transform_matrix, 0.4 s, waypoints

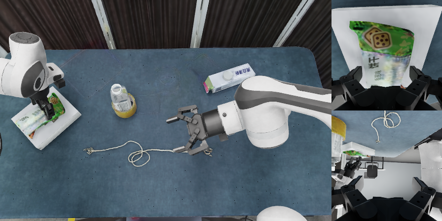R 325 -26 198, -21 92 -33, -98 -22 0, 85. L 453 464 74, -29 26 -92, -69 -72 1, 85. Camera 134 -10 883, 37 1 -93, 1 -100 0
right matrix: 0.073 -0.976 -0.207 0.325 -0.325 -0.219 0.920 -0.026 -0.943 0.000 -0.334 0.198; gripper: 0.085
left matrix: 0.665 -0.690 -0.285 0.453 -0.638 -0.723 0.263 0.464 -0.388 0.007 -0.922 0.074; gripper: 0.085

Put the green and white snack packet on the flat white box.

right matrix: 0.072 -0.976 -0.207 0.325 -0.326 -0.219 0.920 -0.026 -0.943 0.002 -0.334 0.198
left matrix: 0.665 -0.688 -0.290 0.460 -0.639 -0.725 0.258 0.457 -0.388 0.014 -0.922 0.153
